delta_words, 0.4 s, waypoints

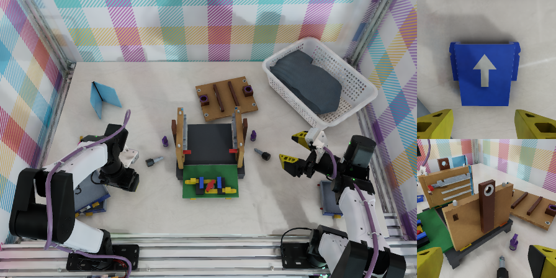R 216 777 420, -79 21 57, 58 0 81, 68. L -282 935 375, 0 100 -1, 96 0 -26, 50. Camera 967, -1 87 50, 100 1 0

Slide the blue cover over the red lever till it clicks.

R open 1 L right 1 down 17 away 2 tipaway 1 tipright 1 close 1
